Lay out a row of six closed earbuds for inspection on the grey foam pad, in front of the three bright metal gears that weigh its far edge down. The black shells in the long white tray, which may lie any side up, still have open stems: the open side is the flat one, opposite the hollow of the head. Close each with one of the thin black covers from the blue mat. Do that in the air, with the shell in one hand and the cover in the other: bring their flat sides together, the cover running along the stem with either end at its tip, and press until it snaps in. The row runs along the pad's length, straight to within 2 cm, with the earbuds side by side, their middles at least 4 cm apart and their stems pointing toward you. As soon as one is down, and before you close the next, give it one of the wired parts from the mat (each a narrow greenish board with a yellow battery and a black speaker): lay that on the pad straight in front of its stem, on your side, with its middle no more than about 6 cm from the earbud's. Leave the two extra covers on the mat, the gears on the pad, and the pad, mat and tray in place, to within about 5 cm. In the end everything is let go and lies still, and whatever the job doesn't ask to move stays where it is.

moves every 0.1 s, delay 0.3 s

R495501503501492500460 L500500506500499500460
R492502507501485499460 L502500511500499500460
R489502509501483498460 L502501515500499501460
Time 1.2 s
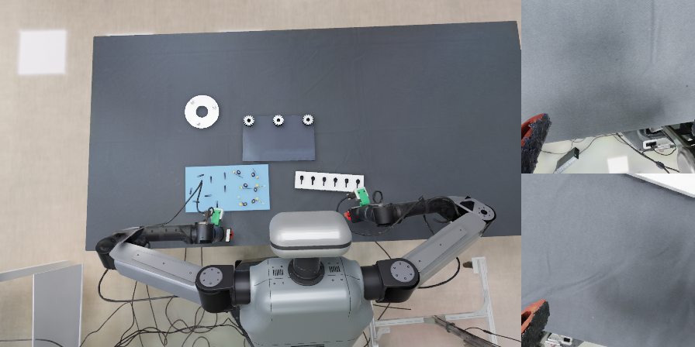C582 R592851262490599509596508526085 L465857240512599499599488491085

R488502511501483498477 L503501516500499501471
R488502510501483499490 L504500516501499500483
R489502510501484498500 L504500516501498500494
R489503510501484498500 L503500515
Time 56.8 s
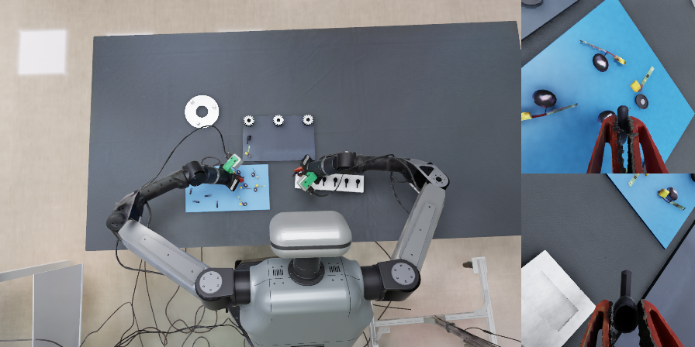C582 R535854300434575497443452567013 L487854292566575502559451436005

R491498504489508512490 L509493511510506488496
R491498505489508512490 L510493511510506488496
R490498504489508512490 L511493510510506488496
R490498504489507513490 L512493510511505488496
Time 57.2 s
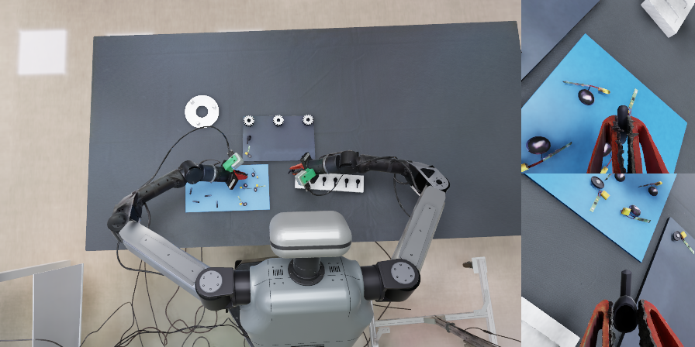C582 R531852301421561496461454580013 L490851295579562504541452422005

R489497504489506513490 L512493510511505488496
R488497504487506512490 L512494510511505488496
R487497503487505512490 L512494510511504488496
R492499502492503507490 L508496506506502493496
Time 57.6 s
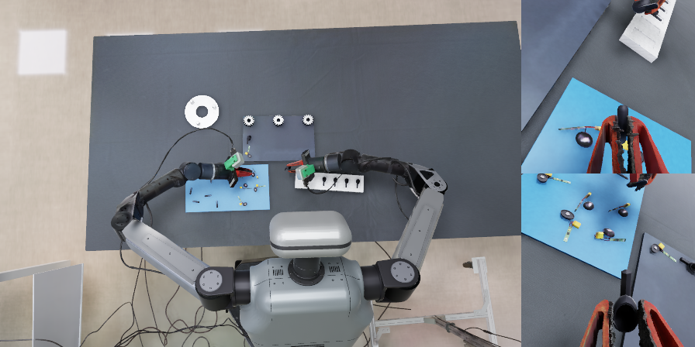C582 R527851304411545497477462590013 L495849297589546504525460412005

R492500501492502507490 L507496506506502494496
R491496502491502510490 L508493508510503491496
R492499501491502508490 L508495507507502493496
R492499500493502506490 L508496506506502494496
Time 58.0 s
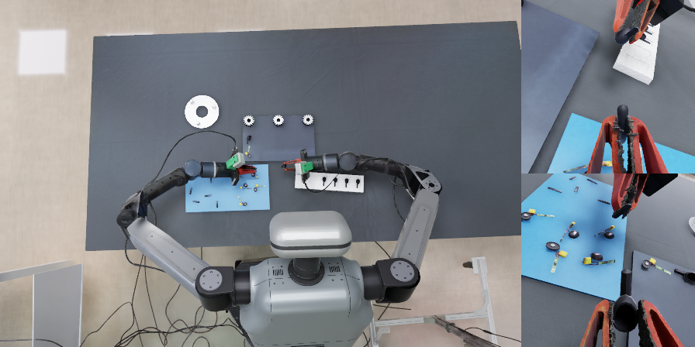C582 R523849305405530496487472595013 L499847300595532505515472405005

R492498500493501506490 L508494506508502492496
R493498500493501506490 L508495506508502492496
R495499500495500504490 L506497504505501495496
R496499499496500504490 L505496505504501496496
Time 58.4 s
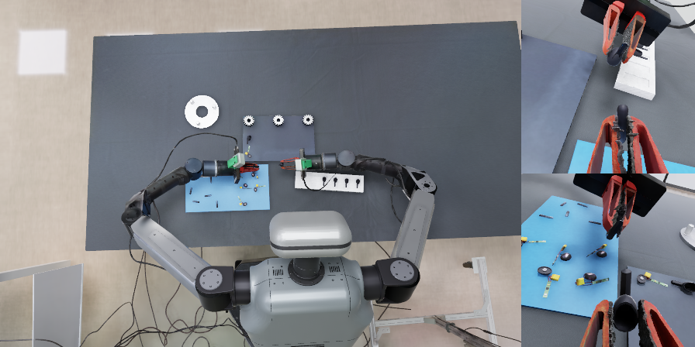C582 R520848306402520496493481598013 L502846302598521506510481402005

R496499499497500504490 L505495505505501496496
R495499499496500504490 L505496505505501496496
R495499499496500504490 L505496504504501496496
R495498499496500504490 L504496504504500497496
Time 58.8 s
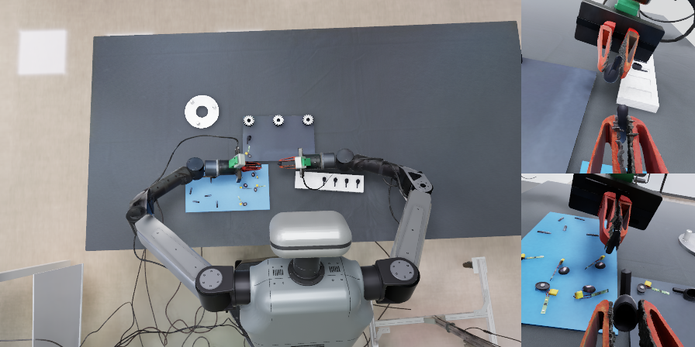C582 R519848306401515496494486599013 L504845303599514505507487401005

R495498499496500504490 L504496504504500497496
R495498499496499504490 L503496504504501497496
R495499499496499504490 L503497504504501497496
R495499500496500504490 L504496504505500497496
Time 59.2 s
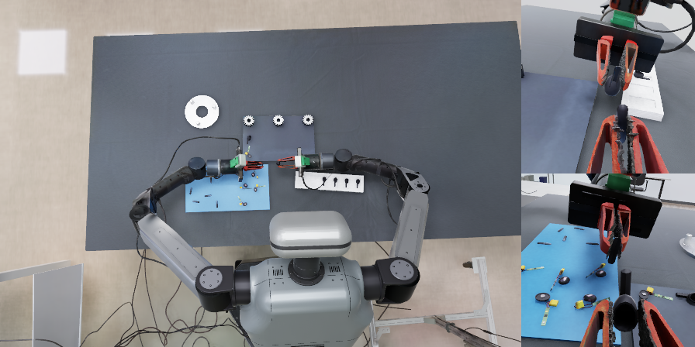C582 R518848307401510496495490599013 L505845303599510505506491401005

R495498499496500504490 L504496504504500497496
R496499499497500503490 L503496503502500498496
R496499499498500503490 L502497504503500498496
R496498499497499503490 L503496503504501497496
